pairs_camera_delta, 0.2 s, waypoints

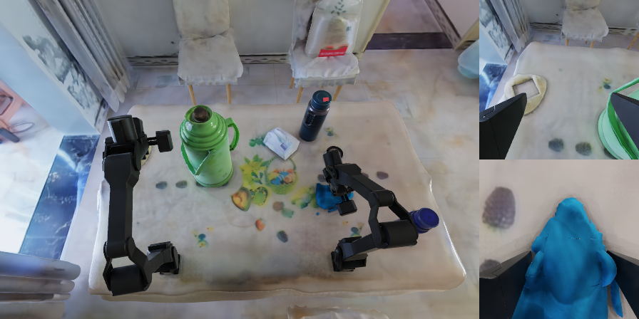R 390 138 1005, 34 38 86, 20 86 -46, 73. L -306 -69 825, -13 -35 93, 99 -13 9, 86. Camera 976, -1 -47 -88

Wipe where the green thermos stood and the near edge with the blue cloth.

R: position x=-16 y=-1 z=+2 rotation rx=+0.0 ry=-1.4 rz=-2.7 grip=-4 | L: position x=+0 y=+0 z=+0 rotation rx=+0.0 ry=-0.1 rz=-0.1
